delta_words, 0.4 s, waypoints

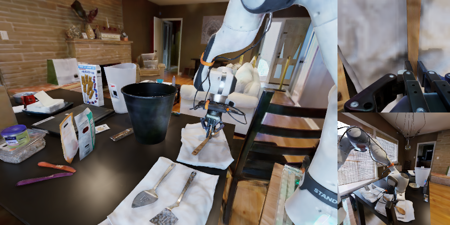R 225 439 731, -15 96 -23, -83 1 57, 14. Camera 483, 1 39 92, 100 -3 0

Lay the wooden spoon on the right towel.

R down 2 away 13 tipaway 1 close 14
